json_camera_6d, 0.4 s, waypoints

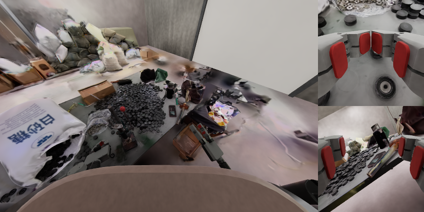R 316 168 767, -39 -75 53, 77 6 64, 106. L -495 315 780, -43 -12 89, 85 -37 36, 10. Base. Camera 823, -1 -66 -75
{"right": {"position": [0.316, 0.168, 0.767], "rotation": [0.513, -0.657, -0.552, 0.766, 0.060, 0.640], "gripper": 0.106}, "left": {"position": [-0.495, 0.315, 0.780], "rotation": [-0.290, -0.920, -0.262, 0.855, -0.373, 0.362], "gripper": 0.010}, "base": [0.000, 0.000, 0.000]}

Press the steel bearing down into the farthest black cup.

{"right": {"position": [0.317, 0.168, 0.767], "rotation": [0.510, -0.664, -0.546, 0.769, 0.068, 0.635], "gripper": 0.106}, "left": {"position": [-0.494, 0.316, 0.782], "rotation": [-0.294, -0.920, -0.261, 0.855, -0.375, 0.359], "gripper": 0.013}, "base": [0.000, 0.000, 0.000]}
